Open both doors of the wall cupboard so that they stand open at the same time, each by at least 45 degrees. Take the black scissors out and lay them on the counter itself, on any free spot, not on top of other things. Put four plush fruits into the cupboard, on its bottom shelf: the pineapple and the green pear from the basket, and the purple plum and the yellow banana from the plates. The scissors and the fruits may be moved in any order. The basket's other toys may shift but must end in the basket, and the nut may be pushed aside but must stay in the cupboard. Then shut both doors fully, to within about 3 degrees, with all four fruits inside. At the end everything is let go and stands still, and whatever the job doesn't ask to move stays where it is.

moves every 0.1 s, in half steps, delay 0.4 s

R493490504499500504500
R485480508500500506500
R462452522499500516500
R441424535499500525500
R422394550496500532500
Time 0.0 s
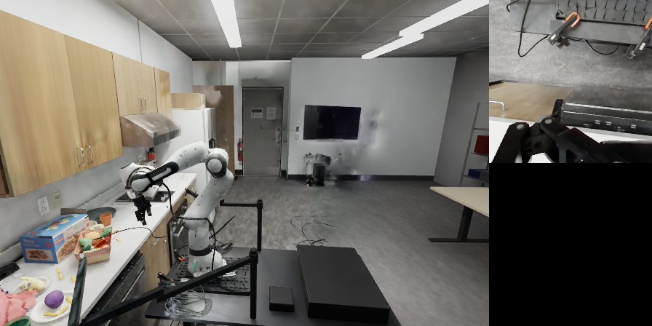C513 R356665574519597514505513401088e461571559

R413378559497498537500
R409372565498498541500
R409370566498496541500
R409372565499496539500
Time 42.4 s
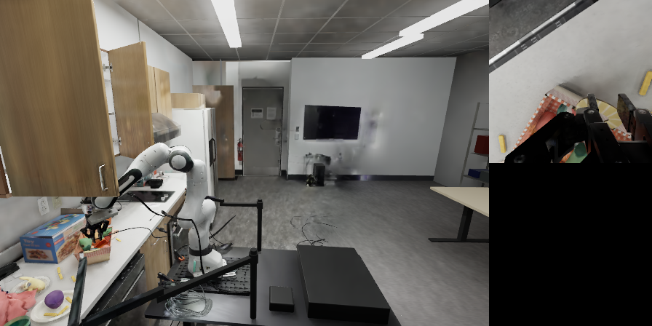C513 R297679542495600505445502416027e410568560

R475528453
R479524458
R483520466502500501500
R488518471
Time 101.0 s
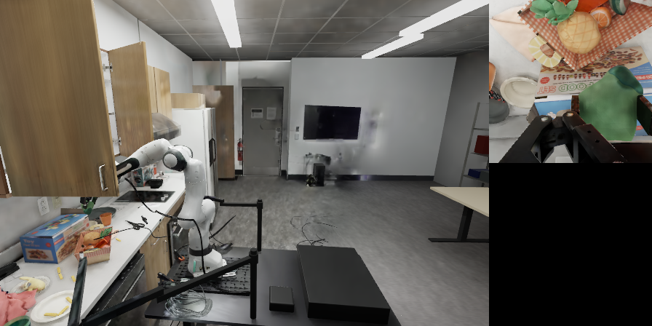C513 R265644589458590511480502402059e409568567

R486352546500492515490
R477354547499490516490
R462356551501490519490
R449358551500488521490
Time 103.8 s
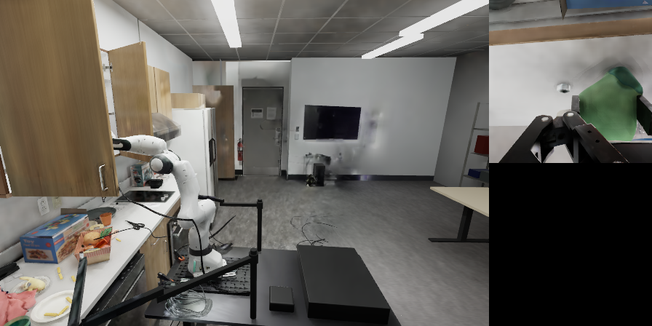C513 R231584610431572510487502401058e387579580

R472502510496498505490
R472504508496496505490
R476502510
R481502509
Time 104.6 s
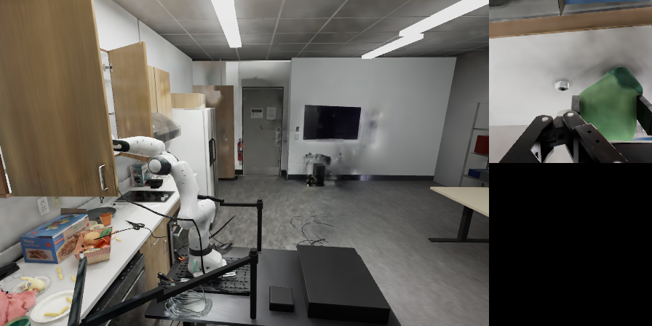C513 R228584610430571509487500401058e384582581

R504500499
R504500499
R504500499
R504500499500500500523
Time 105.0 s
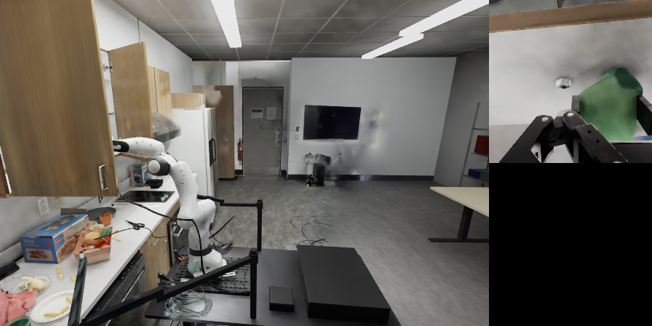C513 R226585611429570508488500401058e382583582

R504500499500500500523
R504500499500502500523
R505500497500502500516
R504498495500500500507
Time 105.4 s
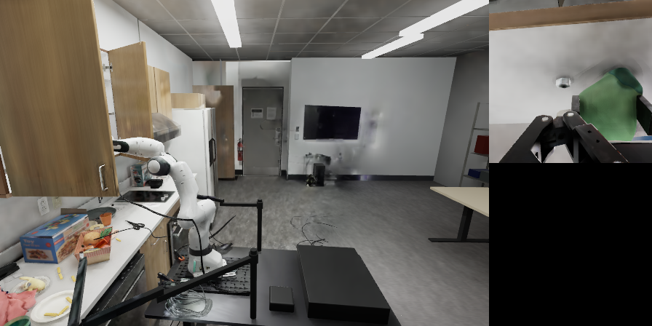C513 R226585611429570508489500401058e382583582

R504496495
R506496495
R506496495
R505496497
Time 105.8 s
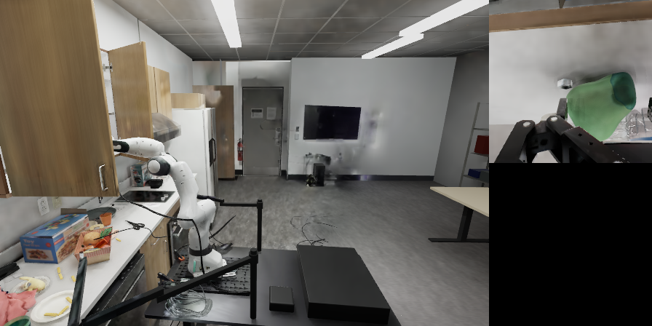C513 R226585612429570508489500401081e382583582

R505498497
hold
hold
R510492501
R516480501
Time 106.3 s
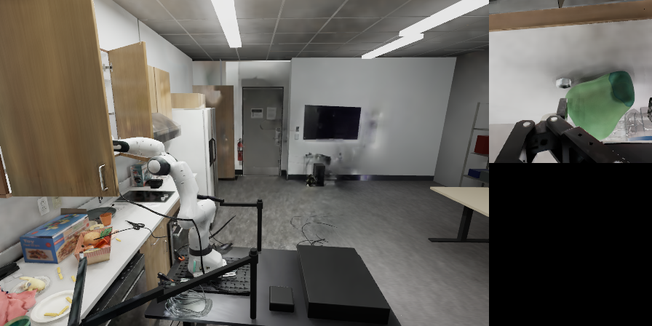C513 R226585611429570508489500401081e383583582

R544452499
R568428496
R592450494500498494500
R607482493500496487500
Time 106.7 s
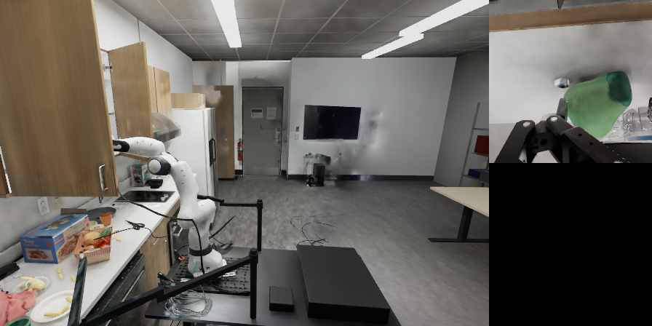C513 R227584611429570508489500401081e384582581

R612514496501494482500
R603548498500492479500
R596570500500490479500
R588582499500488479500
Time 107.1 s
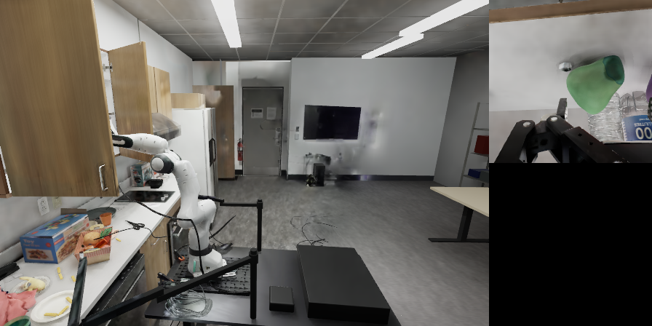C513 R236574610428569507489499401081e391577580

R567568499501490484500
R557570497502488486500
R550574492502486486500
R548584492502484486500
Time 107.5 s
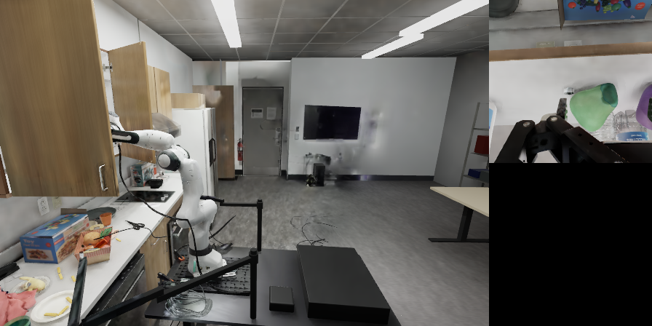C513 R247579611433574504493499400081e400572576

R537564495503486490500
R530566497502486492500
R525570495502484494500
R523580494502480494500
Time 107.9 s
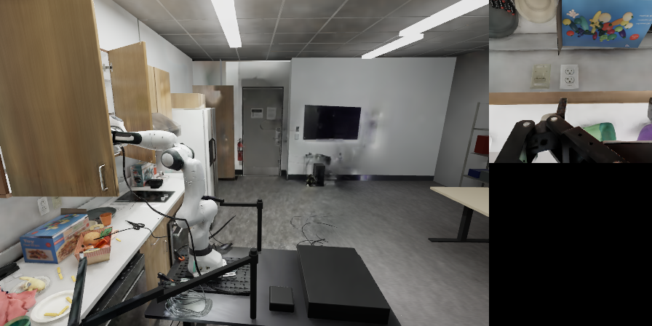C513 R255591611438579501499500400081e407569573

R516562496503484497500
R513564498503484497500
R512566495503482497500
R512576493504480495500
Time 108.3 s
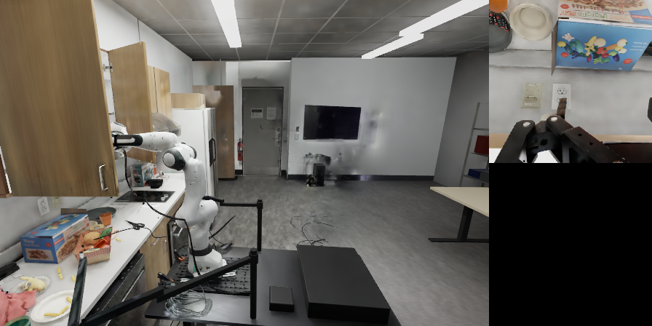C513 R260603610443582496506499400081e409568572

R508558494505484497500
R508562494504484499500
R507566492502482499500
R511576491502480499500
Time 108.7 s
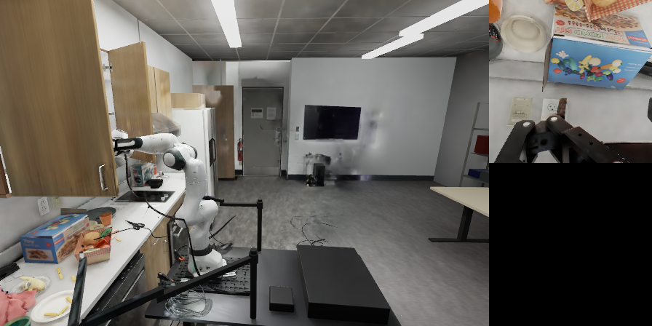C513 R263616609447584491515499401081e410568572

R506558494502484499500
R506562494502484499500
R505566491502482501500
R505576489502480501500
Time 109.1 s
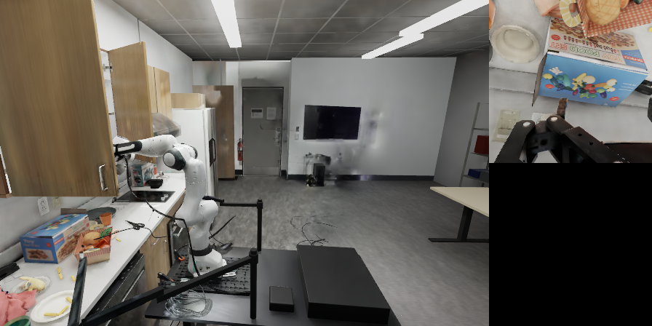C513 R266628609450586487523499403081e410568572

R500560492502484501500
R500564494502486501500
R498566491501484502500
R501578490501484502500
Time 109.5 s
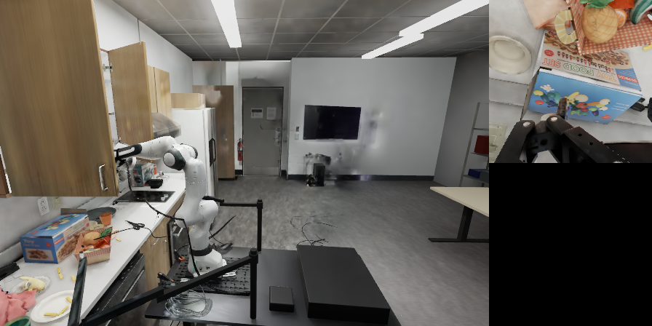C513 R270639608452587484530499405081e410568572

R498562493501486502500
R498564493501488502500
R496568493501488502500
R497572491501488504500
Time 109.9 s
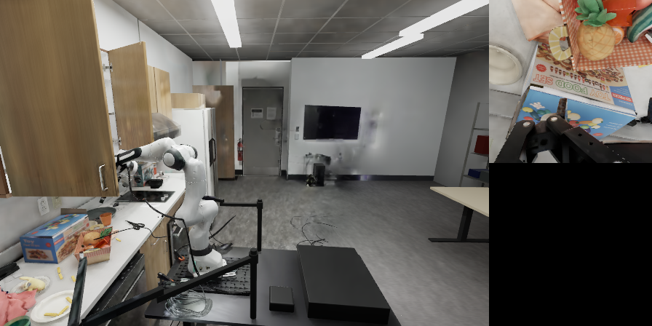C513 R273650607455587482536499407081e410568573

R494562492501490504500
R492554493501492504500
R487544494501494502500
R485538495501494504500
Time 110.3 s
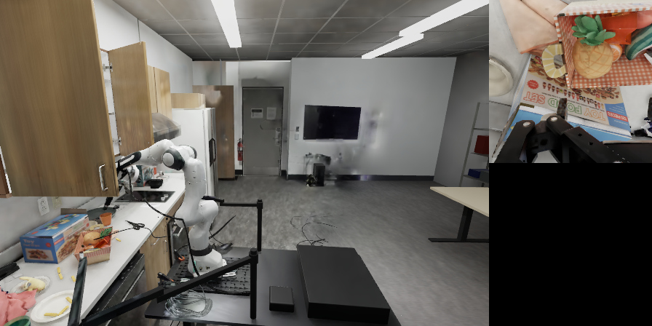C513 R276662606456588480541500409081e408569574

R483532495499494504500
R481526494499496504500
R480520496
R478516496
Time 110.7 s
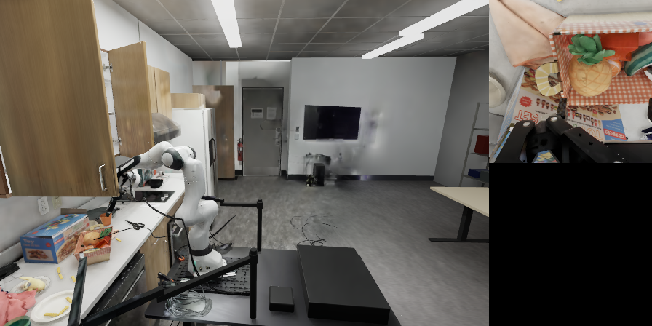C513 R278671606457588480542500409081e407569576

R479512494499496504500
R477512493499496504500
R476512495501494504500
R476508495501496504500
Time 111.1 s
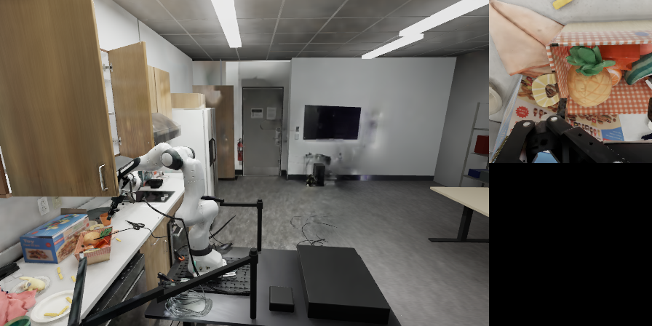C513 R279676606457588479543500409081e406570577

R476502495499496504500
R475498494
R474494496499496504500
R474492496499496504500
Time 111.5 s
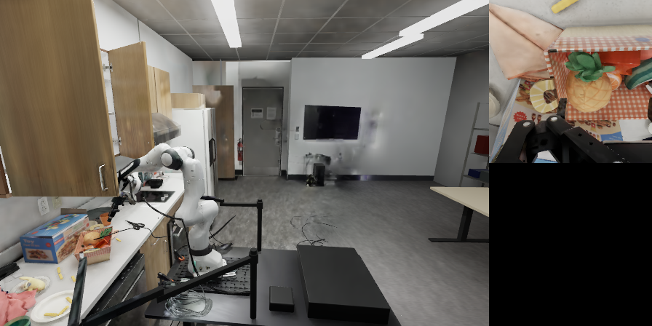C513 R280678606457588480543500410081e405570577

R475492494499496504500
R474492496
R477494499
R483496501
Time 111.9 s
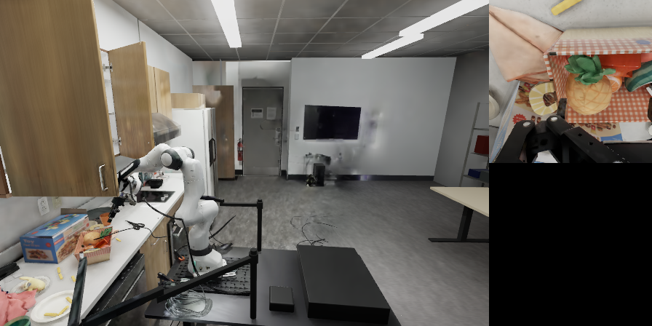C513 R280679606457588479543500410081e404570578

R491500503
R496500501
hold
hold
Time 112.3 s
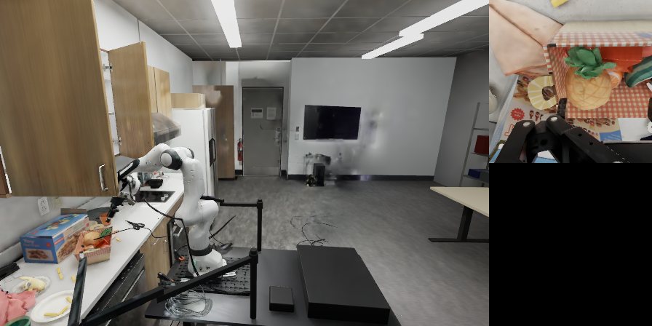C513 R277678605456587479544500410081e404571579

R504498499
R504498499
R504498499
R504498499
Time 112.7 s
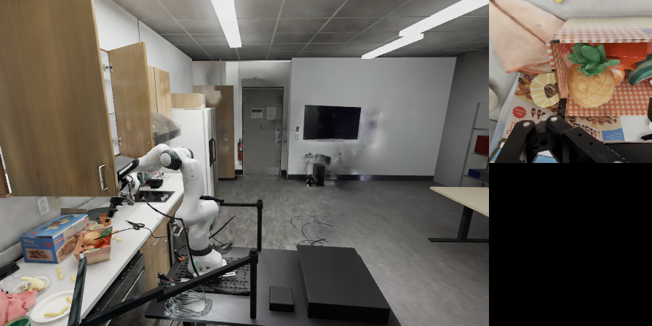C513 R276678605456587478544500410081e403571580

R504498499
R504500499
R504500499
R504498499
R504500499
R504500499
R504500499
R504500499
R504500499
R502512499
R501524498
R494552498
R488574498
R481580501
R479582500
R479572502
R481562501
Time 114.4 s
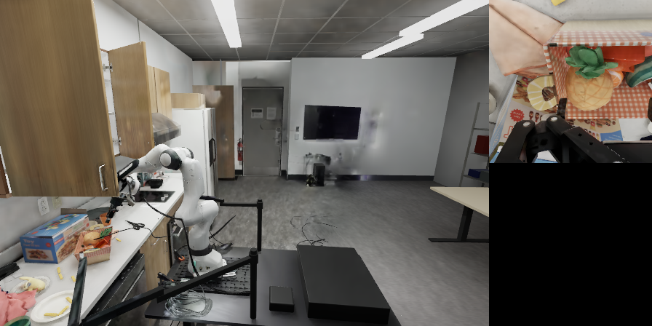C513 R277681605456587478544499410081e402572581

R481550501
R483540501
R483534501
R483532501
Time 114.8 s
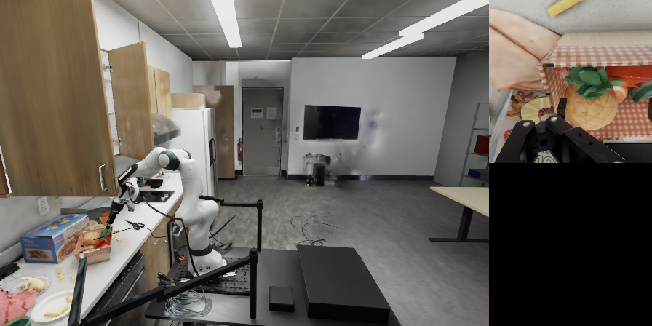C513 R276691604457587478544499410081e398575585

R483532501
R483532501
R483530501
R485524502
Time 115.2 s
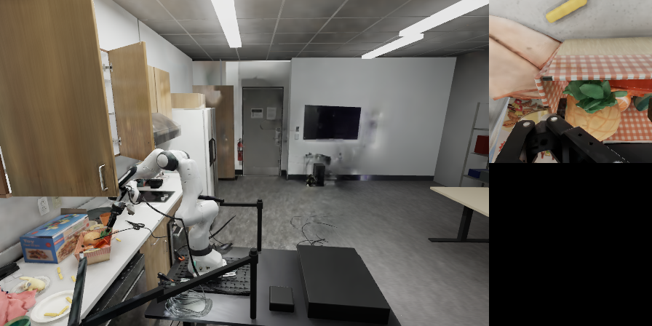C513 R276695604457587478544499410081e396576587

R484518504
R484514504
R484512504
R484512504
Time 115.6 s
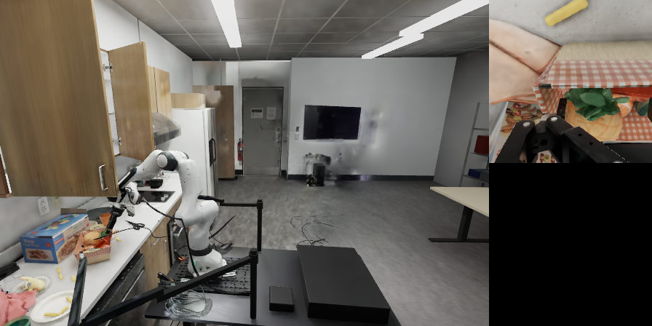C513 R275698604457587478544499410081e395577588

R485512502
R487508500
R490504499
R494500500
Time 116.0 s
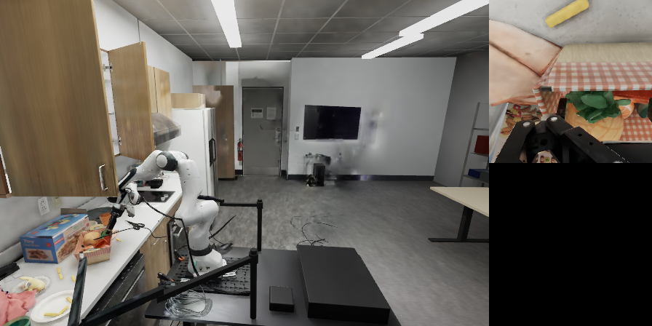C513 R275699604457587478544500410081e394578589

hold
hold
hold
hold
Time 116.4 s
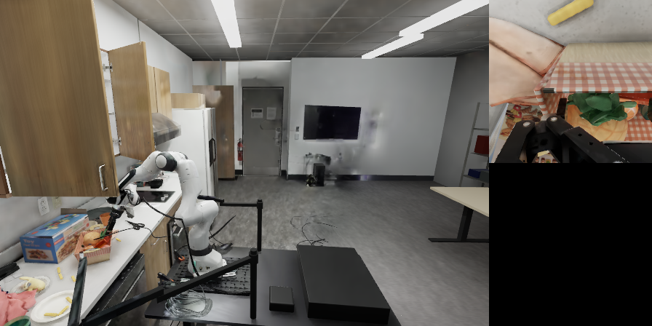C513 R273700604456587478545500410081e393579590

R504500499
R504500499
R504500499
R504500499
R504500499
R504500499
R504500499
R504500499
R504500499
R504500499
R504500499
R504500499
R504500499500500500460
R502498501500500500460
R502498501502500501460
R502498501502500501460
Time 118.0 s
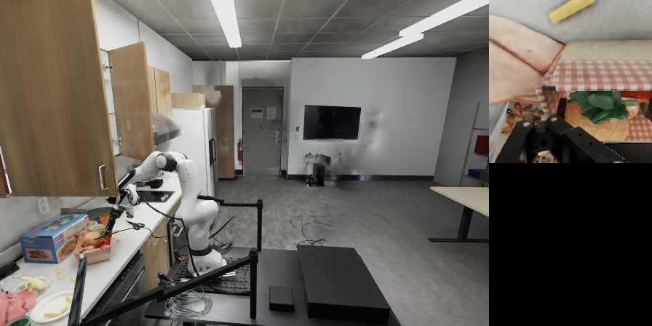C513 R273700604456587478545500410081e393579590

R502498501502500501460
R502498501500500500460
R500498500500500500460
R499498502500500500460
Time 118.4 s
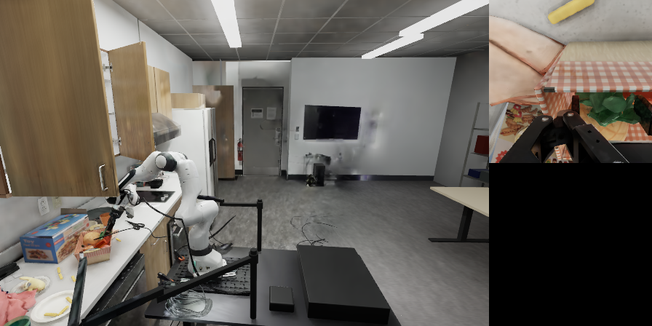C513 R273700604456587478545500411049e393579590

R500500500500500500460
hold
hold
hold
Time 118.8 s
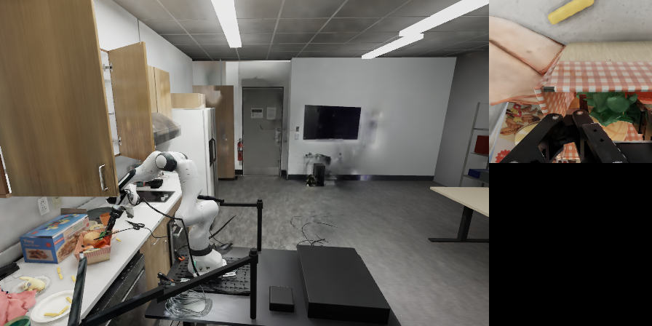C513 R273700604456587478545500411044e393579589

hold
R499486502
R499472502
R500432500
R502398499
R506366475
R508348454
R509344428497504497490
R512350414497504495490
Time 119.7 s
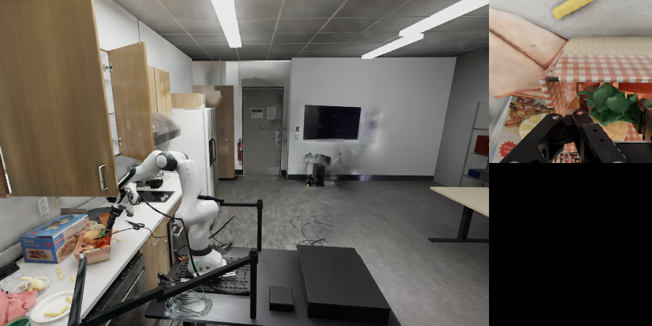C513 R273694605455587479545502411044e396576586

R518356412497504495490
R524362413498504493490
R530360423498504493490
R530356430497504495490
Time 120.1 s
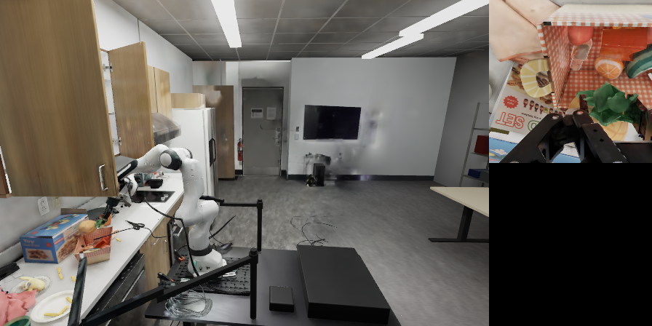C513 R272672597454586479546503411044e405570576

R529350438497504497490
R528344442495504496490
R529342444494504498490
R528340448492504498490
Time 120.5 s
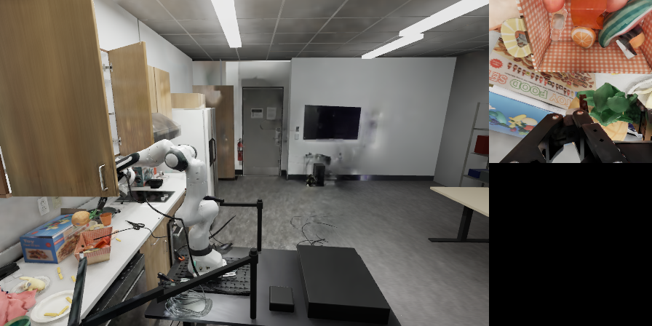C513 R276652585455587480546503411044e415567564

R529340452492502498490
R528338454492502498490
R522338454490502499490
R518338455490504499490
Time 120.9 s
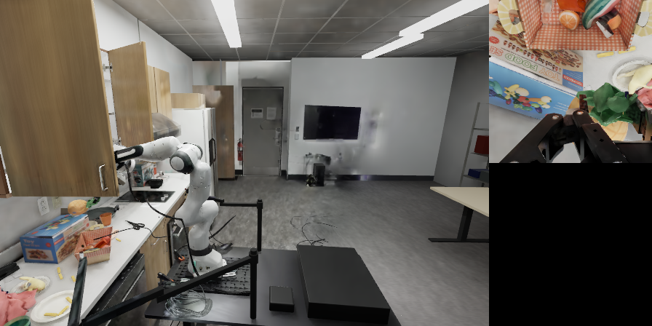C513 R280629577455587481546504411044e424566554

R505338456489506501490
R492338456489508503490
R468344455489512507490
R447350455487514509490
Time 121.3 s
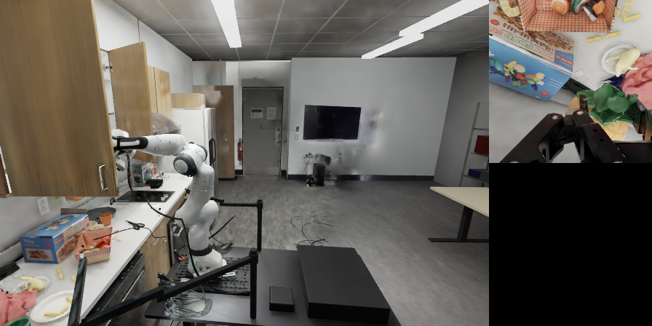C513 R285609571454587480546504411044e429566549

R424384460487516509490
R408414466484516510490
R395438474484518510490
R407456489486514510490
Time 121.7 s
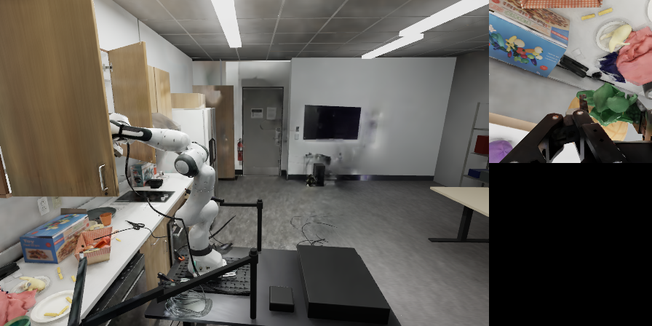C513 R284583563447583481541505409044e429566548

R402462493486516510490
R397464496486518512490
R387464493487520515490
R404468494486516512490
